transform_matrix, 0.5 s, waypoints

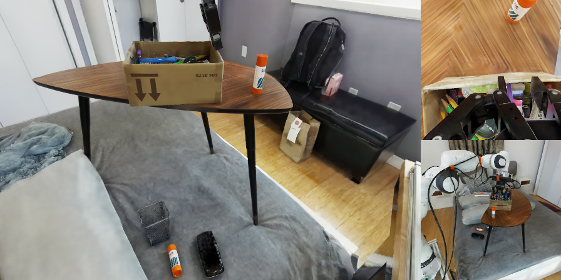R 641 47 128, -26 -15 -95, -67 74 7, 30. Camera 296 548 275, 46 -65 -60, -80 -60 2
matrix: -0.695 -0.670 -0.259 0.641 -0.657 0.739 -0.148 0.047 0.291 0.067 -0.954 0.128; gripper: 0.030

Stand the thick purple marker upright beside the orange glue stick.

matrix: -0.567 -0.804 -0.180 0.663 -0.768 0.595 -0.236 0.070 0.297 0.004 -0.955 0.130
